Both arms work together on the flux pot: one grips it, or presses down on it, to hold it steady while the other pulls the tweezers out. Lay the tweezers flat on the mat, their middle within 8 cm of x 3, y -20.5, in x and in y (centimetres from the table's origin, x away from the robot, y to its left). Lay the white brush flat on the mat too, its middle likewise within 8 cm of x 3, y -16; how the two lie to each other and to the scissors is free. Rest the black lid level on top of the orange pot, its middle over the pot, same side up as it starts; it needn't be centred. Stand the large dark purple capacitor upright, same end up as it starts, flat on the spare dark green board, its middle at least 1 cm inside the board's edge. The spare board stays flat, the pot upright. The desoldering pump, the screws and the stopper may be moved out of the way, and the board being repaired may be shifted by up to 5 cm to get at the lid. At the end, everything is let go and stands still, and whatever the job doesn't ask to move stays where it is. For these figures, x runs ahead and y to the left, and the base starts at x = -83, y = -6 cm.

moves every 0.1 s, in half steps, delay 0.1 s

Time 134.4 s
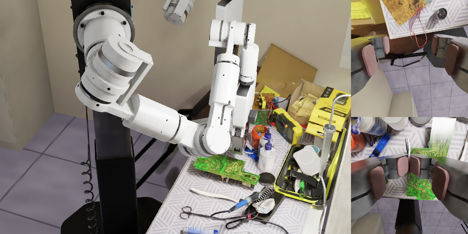C536 R550805616499600501466500406015e522747561 L547786728500600500446500416101e508733771 E500541

R491502475
R493502475
R493502473502502502500
R492502473e485518492
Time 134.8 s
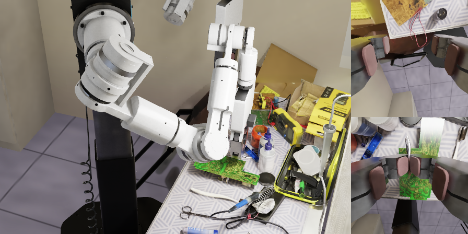C536 R549805611499600501465500406015e521749557 L547786728500600500446500416101e508733771 E500541

R492502473e484518496
R489502478
R491502475
R491502475
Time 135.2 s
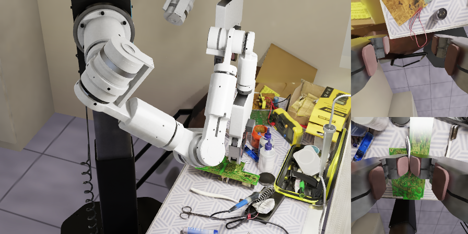C536 R547805605498600501464500407015e518752555 L547786728500600500446500416101e508733771 E500541

R491500475
R492500473
R491502475
R491502475
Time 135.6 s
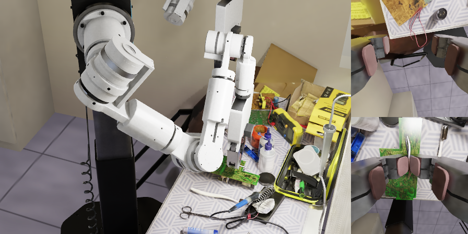C536 R545805599498600501464500407015e517754551 L547786728500600500446500416101e508733771 E500541

R492502473500502500500
R490502472
R489500474
R491500475
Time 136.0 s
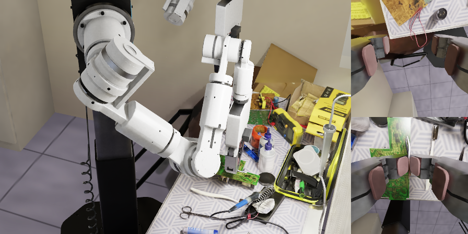C536 R543806594498600501464500407015e515756547 L547786728500600500446500416101e508733771 E500541

R491502475
R489502474
R489500474
R490500472
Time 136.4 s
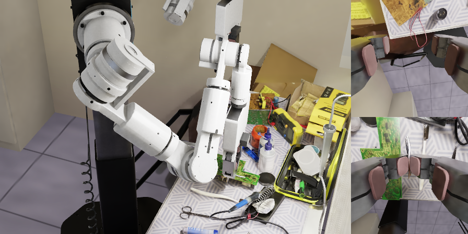C536 R541806588498600501463500407015e512757544 L547786728500600500446500416101e508733771 E500541

R491502475
R489502476500500502500
R486504480e469530552
R488504480
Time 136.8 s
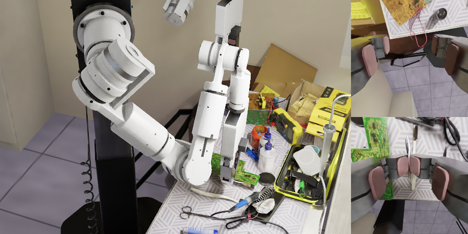C536 R539806582497600500464499407015e508761547 L547786728500600500446500416101e508733771 E500541

R486504482
R487504488
R487508488
R488512482
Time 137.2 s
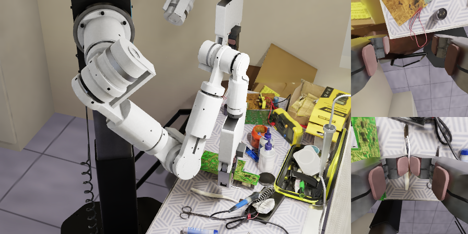C536 R537807577497600500464499407015e502766559 L547786728500600500446500416101e508733771 E500541

R488512482
R491508489
R495510493
R495516491
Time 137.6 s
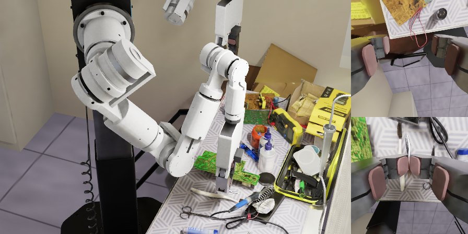C536 R535809574497600501464499407015e497768564 L547786728500600500446500416101e508733771 E500541

R493516489
R493514491
R495510495
R495508495
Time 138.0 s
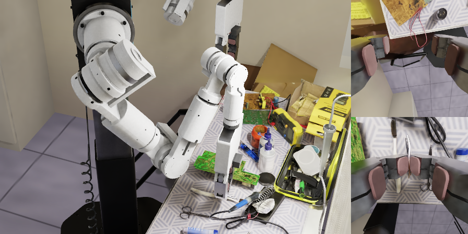C536 R533812571496600501464499407015e494770564 L547786728500600500446500416101e508733771 E500541

R497510496
R497512496
R497510496
R497510496
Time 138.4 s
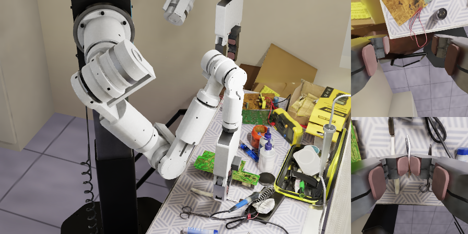C536 R533814571496600501464499407015e491771565 L547786728500600500446500416101e508733771 E500541

R497508496
R496506497
R498508500
R498508498
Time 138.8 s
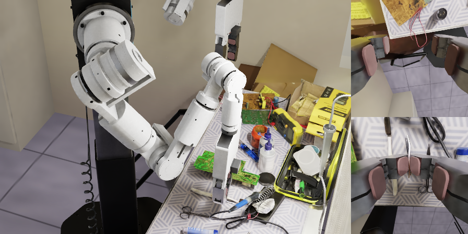C536 R532816570496600501463499407015e490772564 L547786728500600500446500416101e508733771 E500541

R498506498
R500506500
R500506500
R498504498
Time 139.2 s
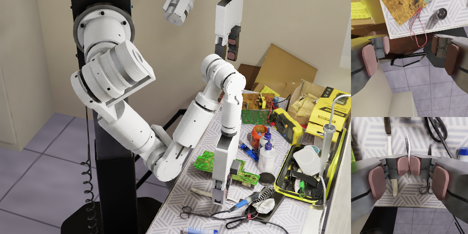C536 R532817570497600501463500407015e489773564 L547786728500600500446500416101e508733771 E500541

R500504498
R500504500
R498504500
R500504498
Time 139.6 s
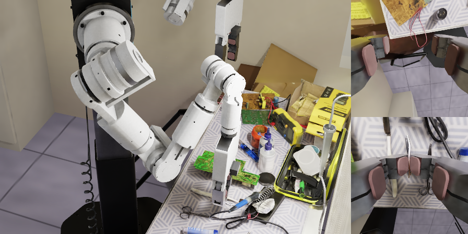C536 R532818570497600501463500407015e488773564 L547786728500600500446500416101e508733771 E500541

R500506498
R500506500
R500504500
R500504500
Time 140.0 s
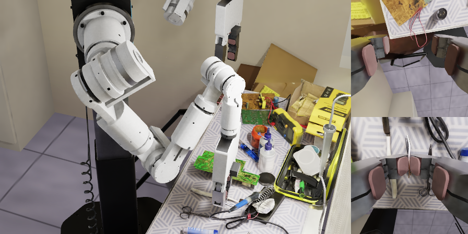C536 R532819570497600501463500407015e487773563 L547786728500600500446500416101e508733771 E500541

R498504500
hold
hold
hold
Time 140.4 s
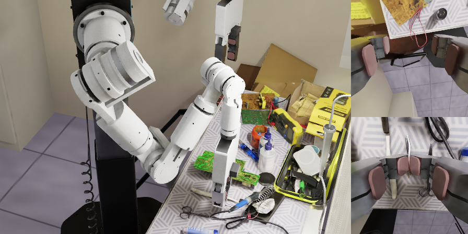C536 R532819570497600501463500407015e486774563 L547786728500600500446500416101e508733771 E500541

hold
R496508501
R490514503
R490516501
R496516499
R498508500502500500506
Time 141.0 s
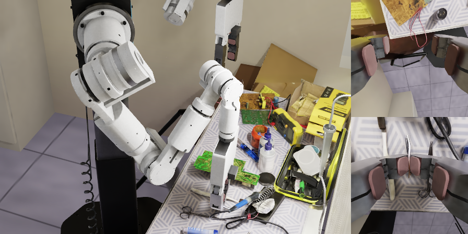C536 R531822570496600501463500407015e483775562 L547786728500600500446500416101e508733771 E500541

R498500500502502500506
R500498500500502500507
R500498502500500500506
R500498500
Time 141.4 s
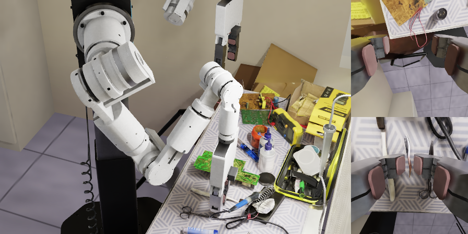C536 R530823570497600502463500407025e483775563 L547786728500600500446500416101e508733771 E500541

R500496500
R500484500
R502474502e524490519
R514458504e544480516 L502502488
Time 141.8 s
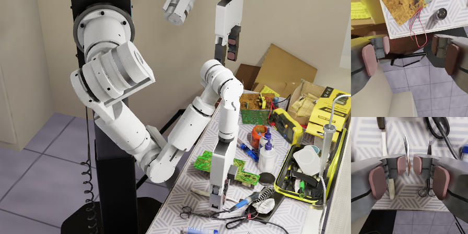C536 R530820569496600501463500407024e485774565 L547786728500600500446500416101e508733771 E500541

R524448501500500500505 L501506476500496500500
R542440505500500500540 L501512460500490500500
R551432513500502498540 L503516444500488500500
R559442542499510496540 L502516440500488500500
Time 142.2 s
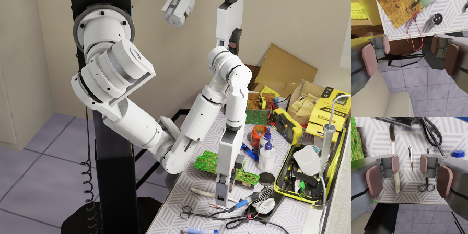C536 R536809570496600501463500407060e497768569 L548788722500600500450500413101e508733767 E500541

R567454569499516496533 L502516440500486500500
R569456586498522498515 L502518438500486500500
R573456592499526496500 L502518438500488500500
R568466579499544496500e538452535 L500518439500488500500e507488477
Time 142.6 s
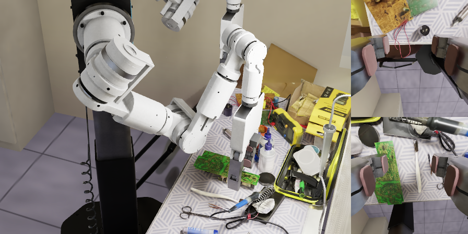C536 R550799584499600500449500414101e508757580 L549791709500600500460500408101e509733758 E500541

R564474567500562498500e535456525 L500520439500488500500e509484481
R551484541500566500500 L501524464500492500500
R541490529500568500500 L501528476500496500500
R531500522500568500500 L502530488
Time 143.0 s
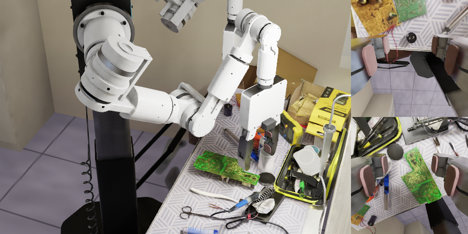C536 R563794596500600500416500446101e514749587 L549796698501600499467500406101e509733753 E500541

R524504519500568500500e510490499 L499532496
R514512514500568500500e506500489 L498528500
R512518502498568500500 L498526502e498504512
R505520505500564500500 L500514500e501500510
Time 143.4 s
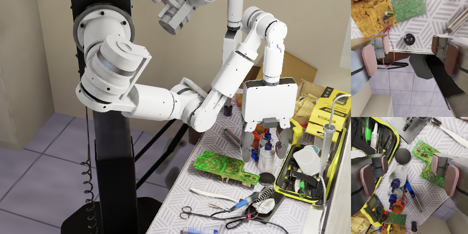C536 R568795599500600500400500497101e515747589 L549802697501600500467500405101e508735753 E500541

R501520506502560500500e492510497 L501504504
R500514502500540500500e500510482
R500510498500522500500
R500506498500512500500
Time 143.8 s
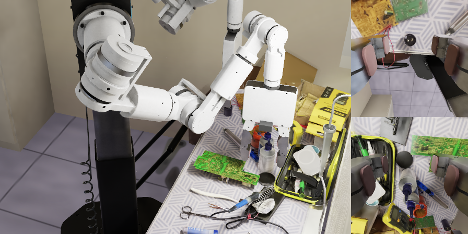C536 R568799600500600500406500534101e513748589 L549803697501600500467500405101e508735755 E500541

hold
hold
hold
R495508507500500500460 L498512500500502500468
R494514513500500500460 L498522500500504500468
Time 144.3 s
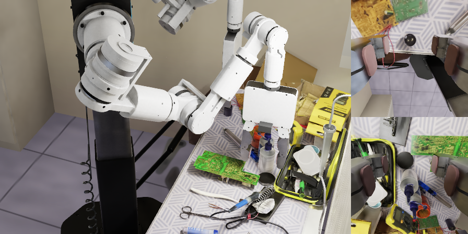C536 R568800600500600500407500537081e513749589 L549803697501600500467500406084e508735755 E500541

R492518515500500500460 L498532502500506502500
R492520517500500500460e497514473 L500538502500506502505
R489522519e502516466 L498538502
R493522507 L498536502
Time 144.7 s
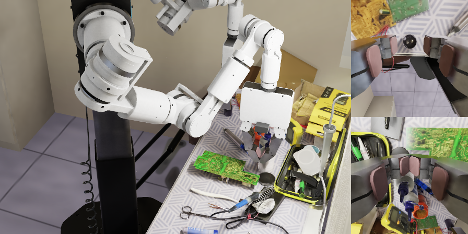C536 R566804604500600500407500537016e511751588 L549810697500600499464499407066e506738756 E500541

R492524511 L498536502
R494524513 L498536502e481528491
R495538509e497518463 L498532502e481528489
R495550505e497524449 L496526497
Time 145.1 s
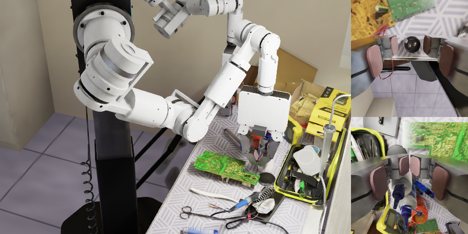C536 R565809607500600500407500537016e509754585 L549818698500600500464500407066e504742757 E500541

R497548496 L498514498500500500487
R499538494 L498504500500500500484
R490520497 L500500500500500500486
R482506496e502508470 L500500500500500500494e493508489
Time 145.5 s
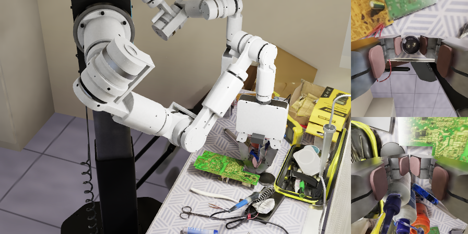C536 R565817608500600500407500537016e507758579 L549820698500600500464500407045e502744756 E500541

R476500497e505508464 L500500500500500500496e491510489
R475500489 L499502496500500500494
R473502492 L500500500500500500507
R473500494 L500500502500500500505
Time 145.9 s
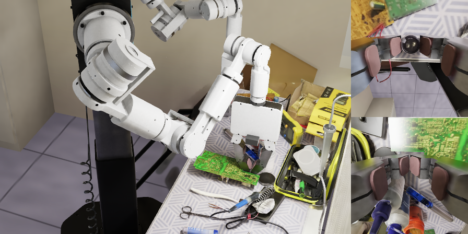C536 R560818607500600500407500537016e506760574 L549820698500600500464500407030e502745755 E500541

R473500494e497508475 L502500500500500500505
R471502494e498508469
R479500489
R480500495 L500500500500500500505
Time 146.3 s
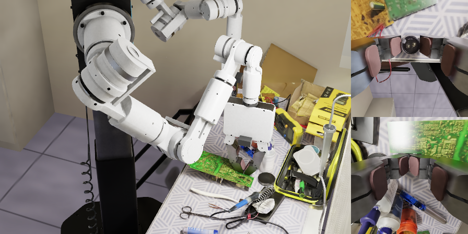C536 R554818606501600500407500537016e504762571 L549820698500600500464500407031e501745755 E500541

R488502498
R496502499e503500490 L500500500500500500506
Re505498491
L500502500500500500505
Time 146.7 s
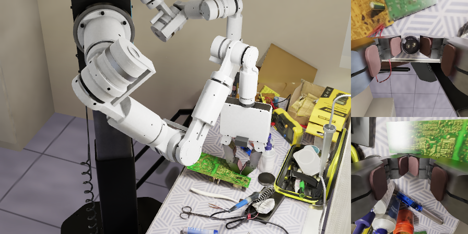C536 R552818605501600500407500537016e503763570 L549820698500600500464500407030e501745755 E500541

hold
L500500500500500500506
hold
L500500500500500500506
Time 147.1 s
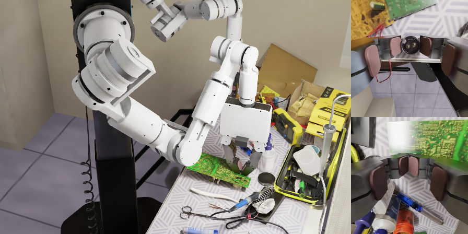C536 R552818605501600500407500537016e503763569 L549820698500600500464500407031e501745755 E500541

hold
L498500500500500500505
hold
L500500500500500500506
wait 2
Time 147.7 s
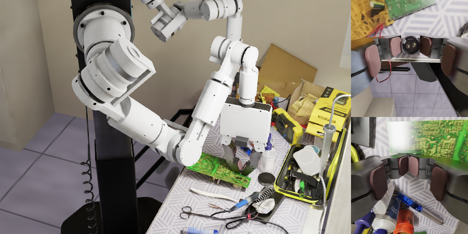C536 R552818605501600500407501537016e503763569 L549820698500600500464500407031e501745755 E500541

hold
hold
L500500500500500500505
hold
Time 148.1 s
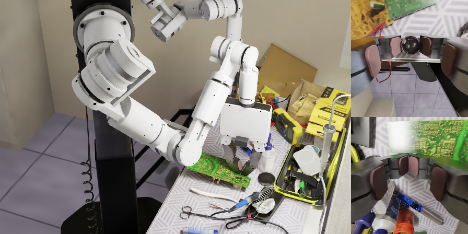C536 R552818605501600500407501537016e503763569 L549820698500600500464500407031e501745755 E500541

L500500500500500500506
hold
L500500500500500500505
hold
